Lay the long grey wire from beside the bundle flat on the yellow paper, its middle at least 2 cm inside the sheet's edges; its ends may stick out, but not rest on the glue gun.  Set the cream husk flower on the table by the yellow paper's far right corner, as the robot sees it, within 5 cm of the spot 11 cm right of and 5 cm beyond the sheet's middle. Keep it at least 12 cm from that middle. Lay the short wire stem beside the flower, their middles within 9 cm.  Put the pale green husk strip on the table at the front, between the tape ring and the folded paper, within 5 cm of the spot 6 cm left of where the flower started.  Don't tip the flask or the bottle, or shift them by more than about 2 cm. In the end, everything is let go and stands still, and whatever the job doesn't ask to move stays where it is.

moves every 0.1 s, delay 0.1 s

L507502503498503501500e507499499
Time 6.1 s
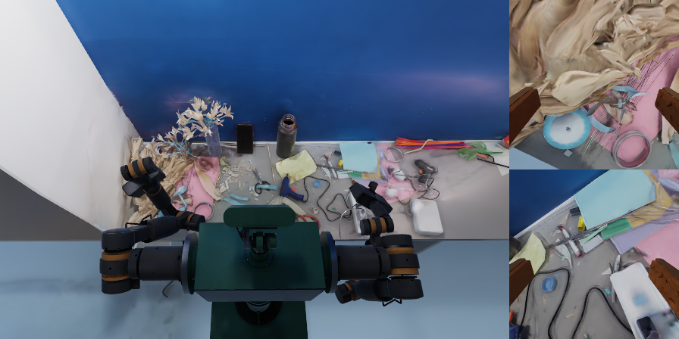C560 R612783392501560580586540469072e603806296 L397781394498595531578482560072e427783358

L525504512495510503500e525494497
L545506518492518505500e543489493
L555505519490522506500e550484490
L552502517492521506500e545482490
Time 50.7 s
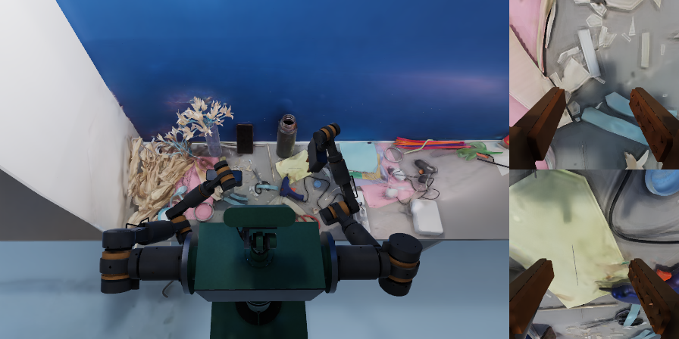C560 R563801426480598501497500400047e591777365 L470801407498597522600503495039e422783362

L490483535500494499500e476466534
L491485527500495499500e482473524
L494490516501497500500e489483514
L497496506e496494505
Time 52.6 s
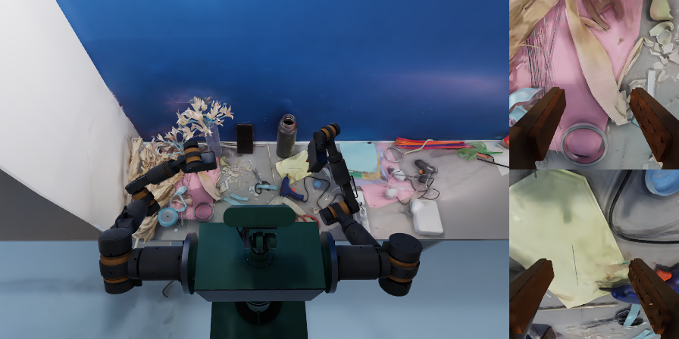C560 R563801426480598501498500400047e591777365 L445785413497598520599501514039e389762380

R469500492504483497500e488498498
R454500488506476496500e482497497
R443501481507470494500e477496496
R435501474508465493500e474495494
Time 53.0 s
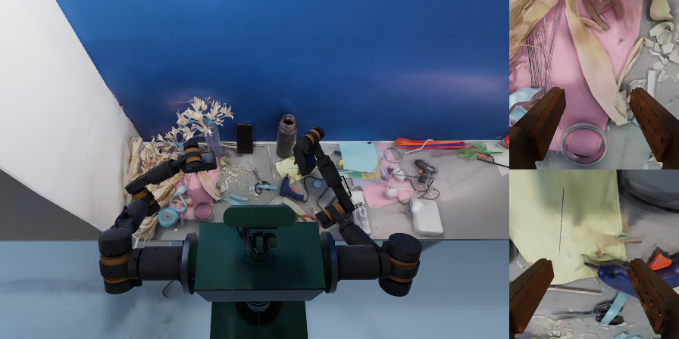C560 R547801422485599503527507404047e585776364 L445785413497598520599501514039e389762380

R429502467509462493500e471494493
R428503461509460493500e469493491
R430504455508458492500e468492490
R434505450508459492500e468492488
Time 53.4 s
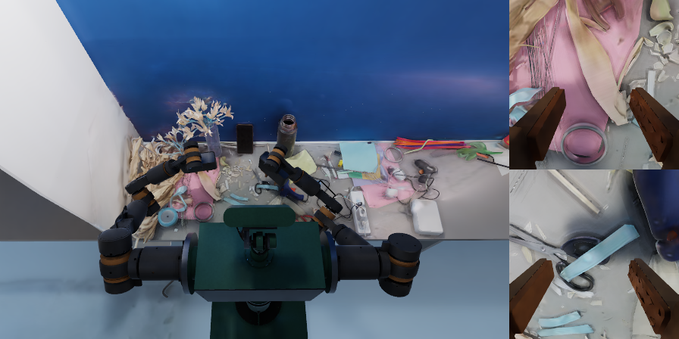C560 R516802407493599509578511438047e572773361 L445785413497598520599501514039e389762380

R440505448508461493500e470492487
R448506449507464493500e473492487
R458506454506469493500e476492488
R468505461505475495500e481494489
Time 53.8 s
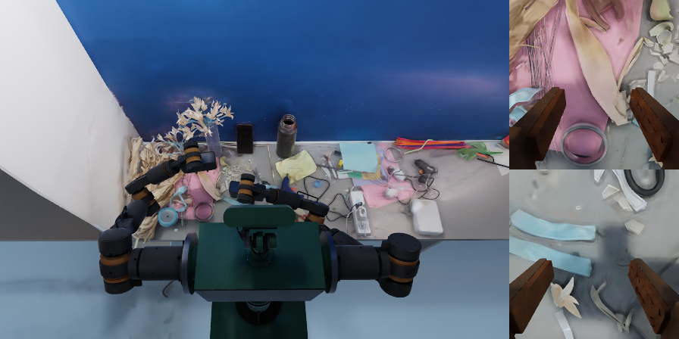C560 R491805386497599517600505492047e560770356 L445785413497598520599501514039e389762380

R477504471504481496500e486496492
R487503483503489497500e492497495
R496500494501497499500e497499498
hold
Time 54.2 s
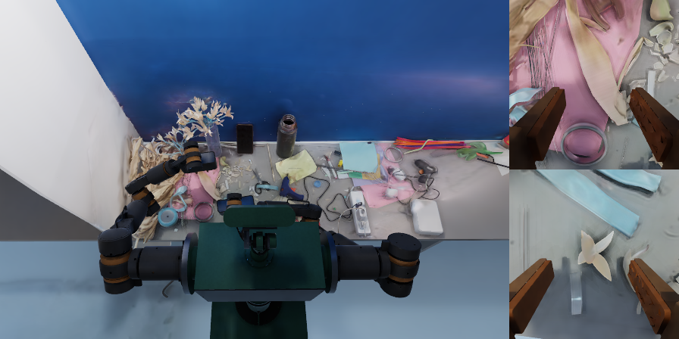C560 R482806375497598521599500516047e554768353 L445785413497598520599501514039e389762380

hold
hold
hold
hold
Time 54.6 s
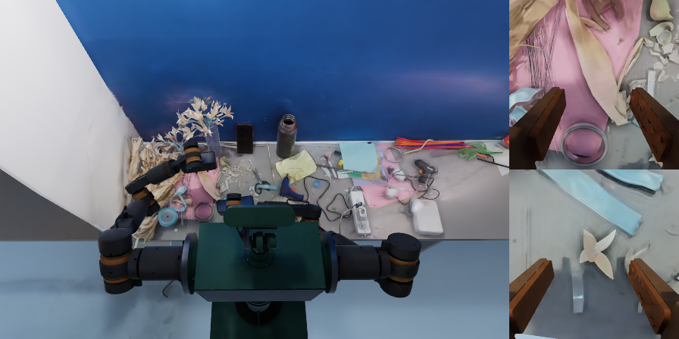C560 R482806375497598521599500516047e554768352 L445785413497598520599501514039e389762380

hold
R500510501e504504500
R502529503500501500500e510510499
R505533503e512512499
R504516501e507506500
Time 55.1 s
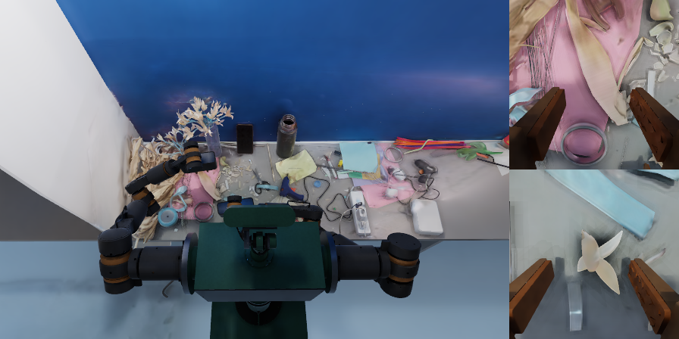C560 R482813375497598521599500516047e556770352 L445785413497598520599501514039e389762380

R502503500
hold
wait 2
R500500500500501500495
R500500500500501500495
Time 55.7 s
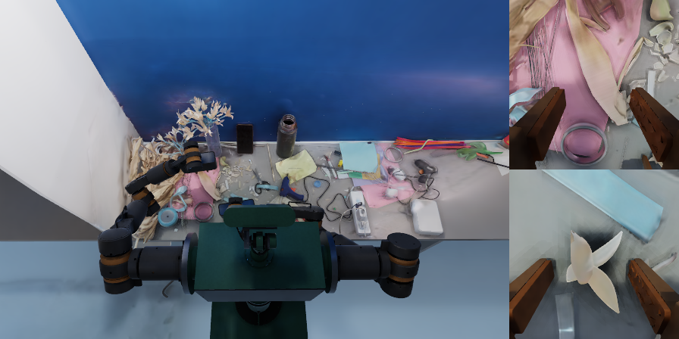C560 R482816375497598521599500515046e557771352 L445785413497598520599501514039e389762380

R499500500500500500493
R500500500500500500493
R500500500500500500493
R500500500500500500493
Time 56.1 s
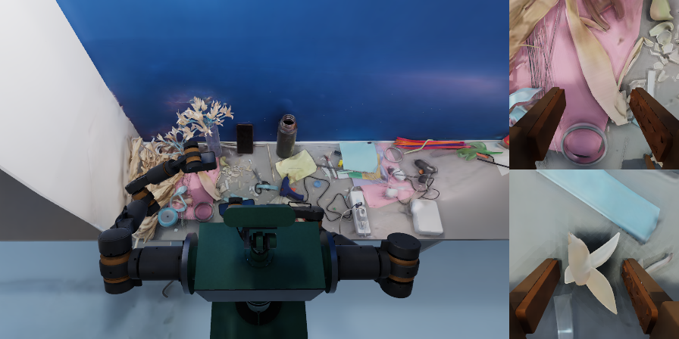C560 R483816376497598521599499515038e557771352 L445785413497598520599501514039e389762380

R500500500500500500493
R500500500500500500493
R500500500500500500493
R500500500500500500493
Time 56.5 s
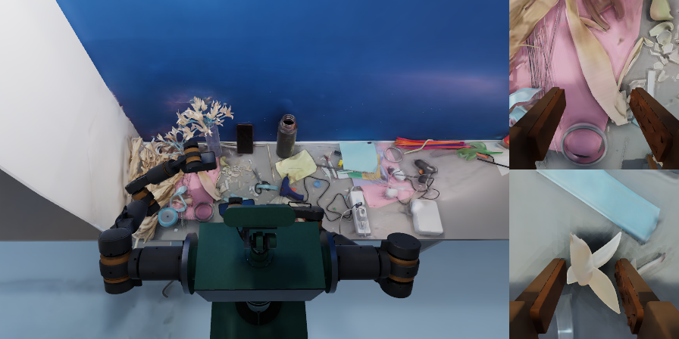C560 R483816376497598521599499515029e557771352 L445785413497598520599501514039e389762380

R500500500500500500493
R500500500500500500493
R500500500500500500495
R500500500500500500495
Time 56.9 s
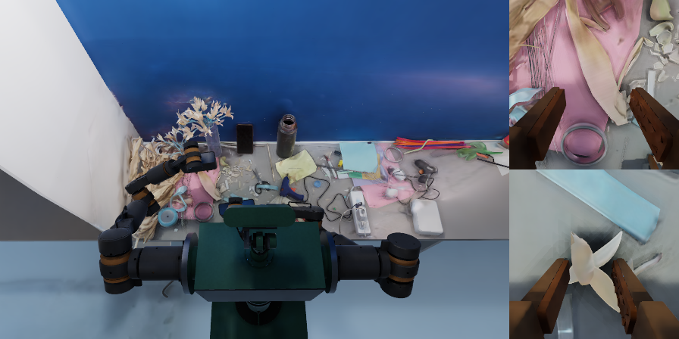C560 R483816376497598521599499515026e557771352 L445785413497598520599501514039e389762380

R501494500500500500506
R502488500
R503487501
R503488501
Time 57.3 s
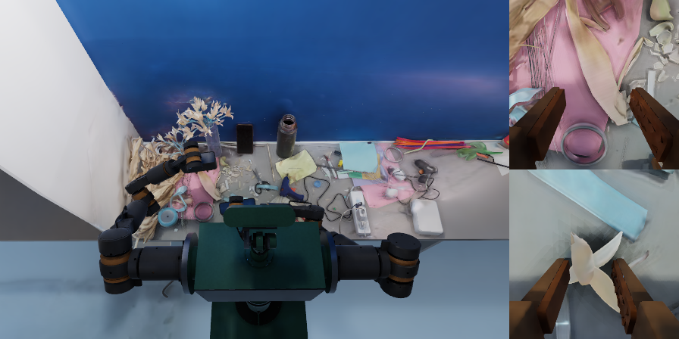C560 R484813376498598520599499515026e557771353 L445785413497598520599501514039e389762380

R502487501
R502486501
R502487501
R502488500
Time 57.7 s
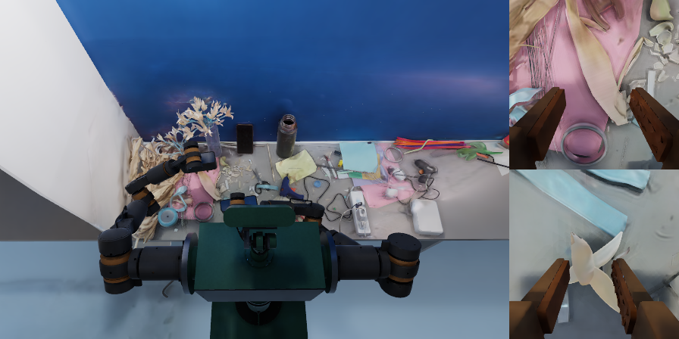C560 R485808376498598520599499515026e557769354 L445785413497598520599501514039e389762380

R501493500
hold
hold
hold
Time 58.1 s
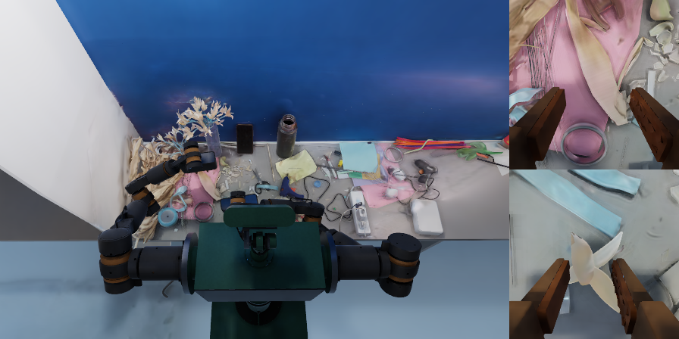C560 R486805376498598520599499515026e557768355 L445785413497598520599501514039e389762380

R501498503e502501500
R504494512501500502500e504502501
R509488523502501503500e507504503
R516482534503502504500e509505503
R524478542503503504500e511506504
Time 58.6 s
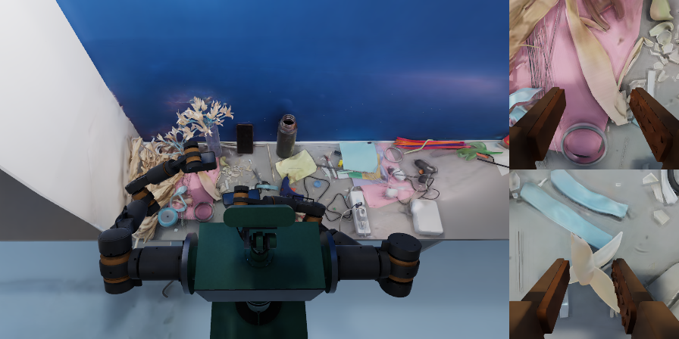C560 R488801383494597523599502514026e558769355 L445785413497598520599501514039e389762380

R533477548504504504500e513506505
R542478552504506504500e515508504
R553480553503508503500e515508503
R563483551503508502500e515509503
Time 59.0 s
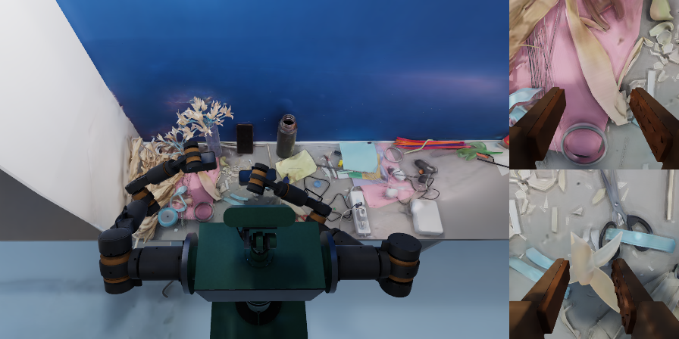C560 R504791404491595529599507507026e564772357 L445785413497598520599501514039e389762380

R571489546502509502500e516510502
R576495538500511501500e516509502
R579499530498511500500e514508502
R576503521498510499500e513508501
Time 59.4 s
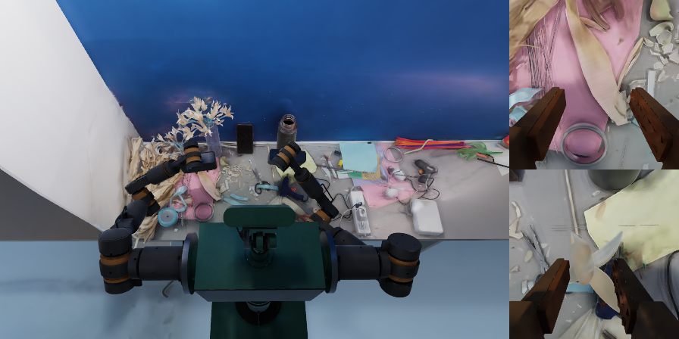C560 R536787423495594532599508493026e571776358 L445785413497598520599501514039e389762380

R570507512497510499500e511508499
R563509505496509500500e510507499
R551509501497508500500e508506499
R536507499497506500500e506504499
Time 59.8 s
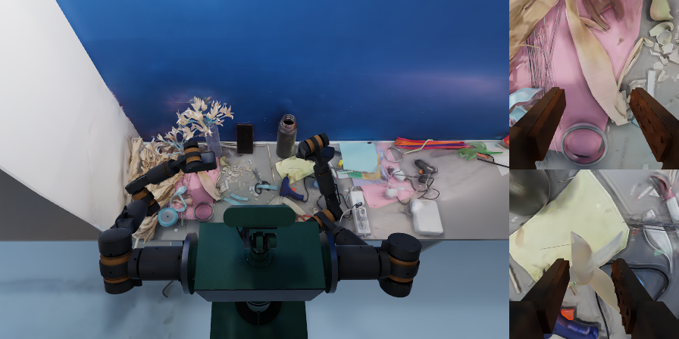C560 R566789428501596529598506479026e575779358 L445785413497598520599501514039e389762380

R520505498498503500500e503502500
R507502500e501501500
hold
hold
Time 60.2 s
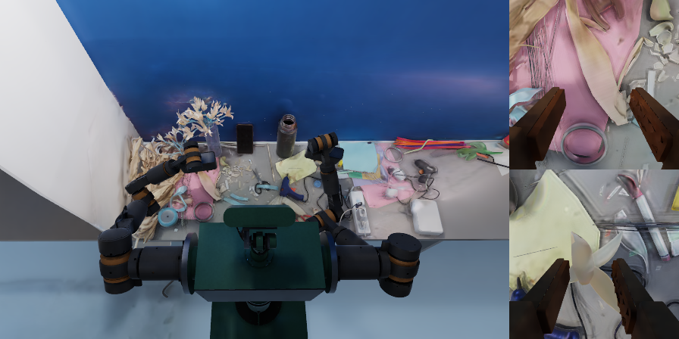C560 R573791427502596526597505475026e577780358 L445785413497598520599501514039e389762380

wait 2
R502502504e501499501
R504510516e504498504
R508519530e507496507
R512528538e509495510
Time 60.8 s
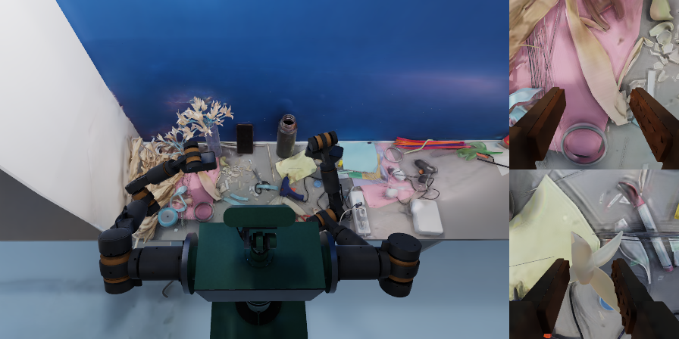C560 R575794432502596527597505475026e578780358 L445785413497598520599501514039e389762380

R513534541e510494511
R514536538e510493511
R513534532e510494510
R511528524e508495508
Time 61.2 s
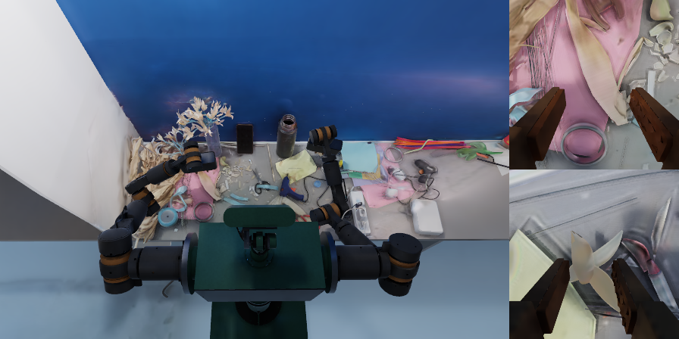C560 R580809450502596527597505475026e582777362 L445785413497598520599501514039e389762380

R507517513e504496505
R502506504e501499502
hold
hold
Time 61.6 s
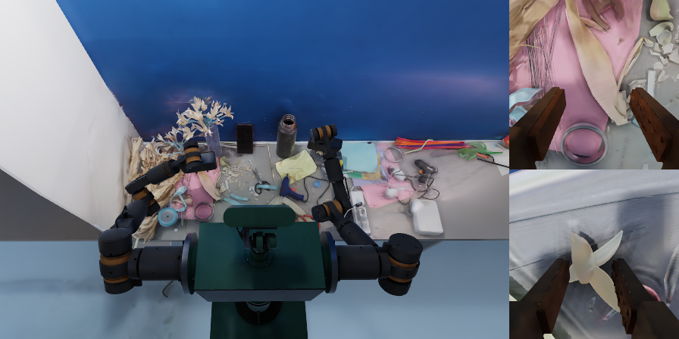C560 R582815454502596526597505475026e583776364 L445785413497598520599501514039e389762380

hold
hold
R500500500500500500514
R500500500500500500512
R500500500500500500505
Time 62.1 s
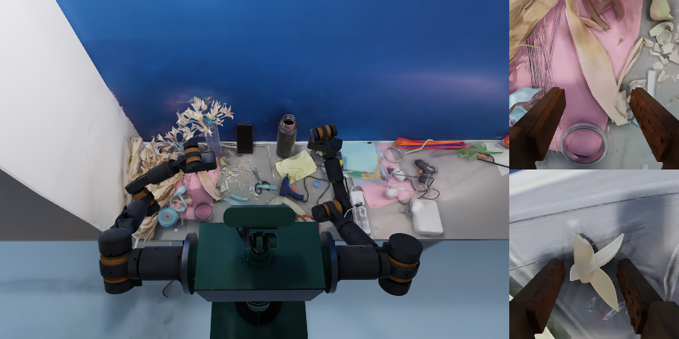C560 R582815454502596526597505475035e583776364 L445785413497598520599501514039e389762380

hold
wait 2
R500494499
R500488498
R499487498
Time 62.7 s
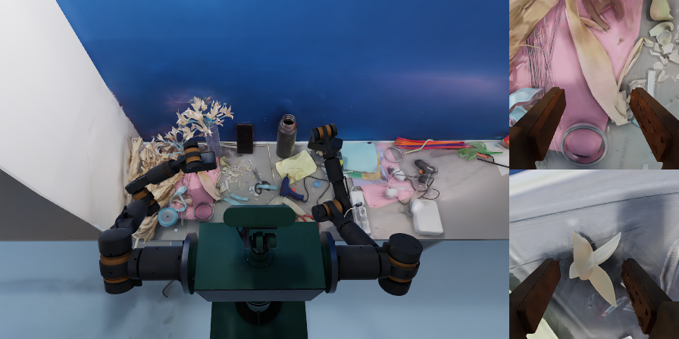C560 R583813454502597526597505475038e584776365 L445785413497598520599501514039e389762380

R499487498e508498504
R499491499e511499504
R500491497500500500480
R499489494500500500480
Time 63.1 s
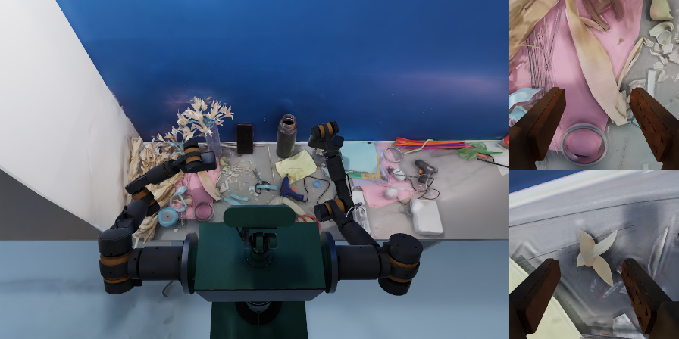C560 R582808453502597526597505475034e586775366 L445785413497598520599501514039e389762380

R498488494500500500488
R498489494
R498494497e507501501
Re508501501
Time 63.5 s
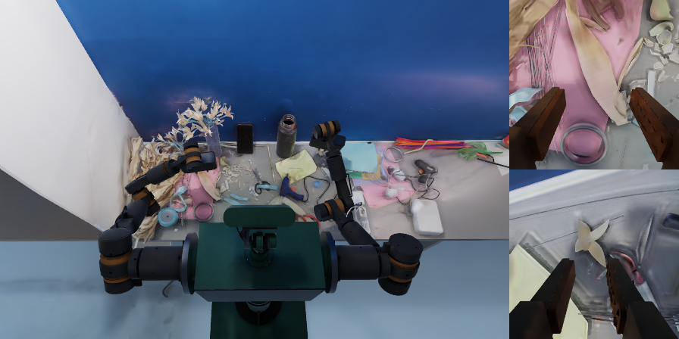C560 R582804451502597526597505475019e586775366 L445785413497598520599501514039e389762380

R502499501
hold
hold
hold
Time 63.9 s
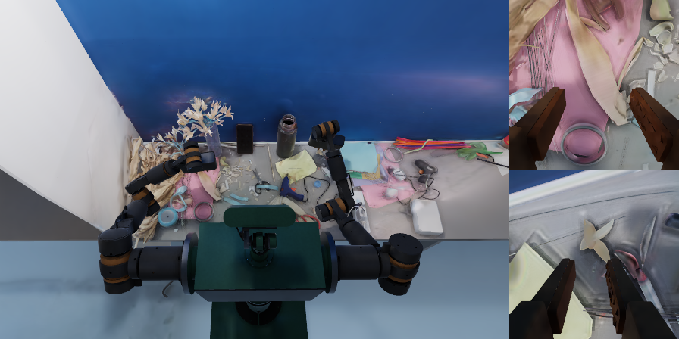C560 R582803451502597526597505475019e587775366 L445785413497598520599501514039e389762380

hold
R495496495e499502498
R482487483501498500500e494505494
R470479470501497501500e490508489
R465476462501496502500e488508488
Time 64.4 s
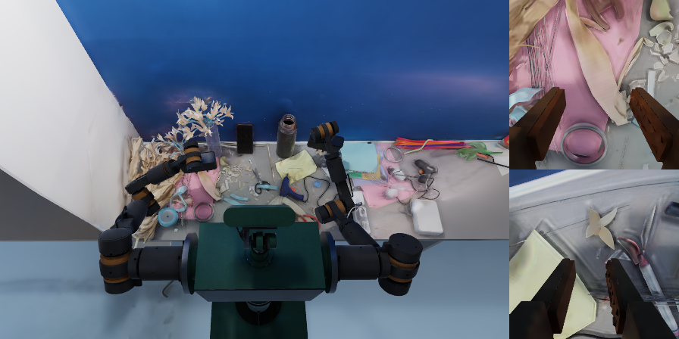C560 R578799446502596527597505476019e586776365 L445785413497598520599501514039e389762380

R468479463501496502500e489508488
R479487474501497501500e492505492
R492495490e497503496
R498499499
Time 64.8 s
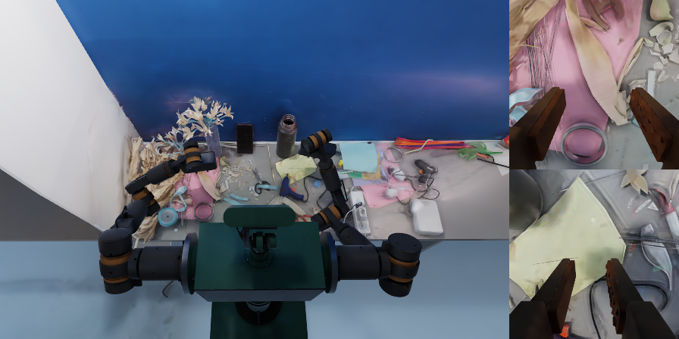C560 R566792433499596528598507481019e582778361 L445785413497598520599501514039e389762380

hold
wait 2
R495500500e499500500
R479498499501497501500e495497501
R457497497501494501500e489494501
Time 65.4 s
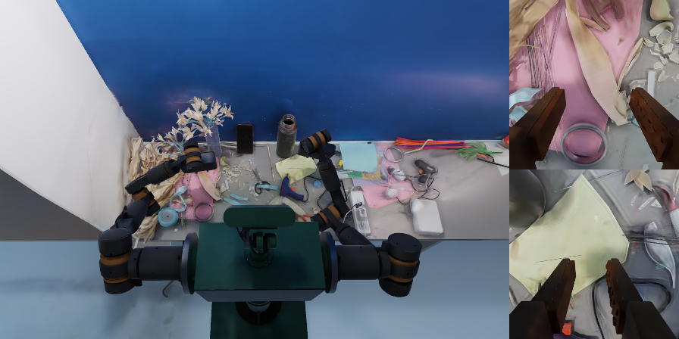C560 R564792433498596528598508482019e581778361 L445785413497598520599501514039e389762380

R438496493501493501500e483490502
R424496487500491501500e478487502
R415498478500490500500e475484501
R410501468500490500500e472483499
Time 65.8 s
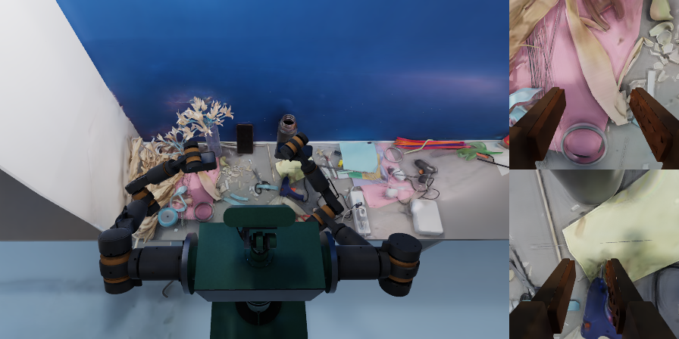C560 R535791428493596528599510493019e573774361 L445785413497598520599501514039e389762380

R410505458499491499500e470481497
R415508450498493498500e469480496
R423512445497494498500e468479494
R433516442497496497500e469480491
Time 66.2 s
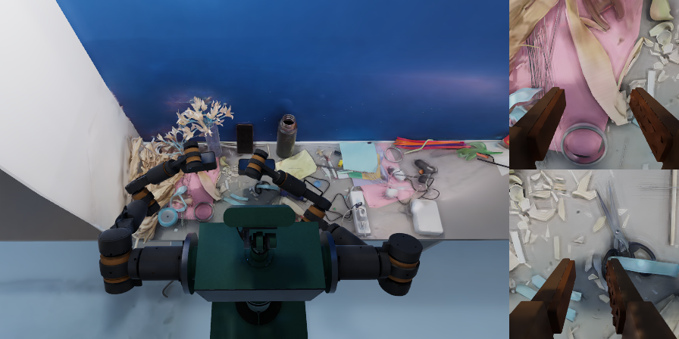C560 R496794409490597524599509504019e561766360 L445785413497598520599501514039e389762380

R446518444498498496500e471481489
R457519449499500495500e473482488
R468519455500502495500e476483488
R476516462500502496500e480486489
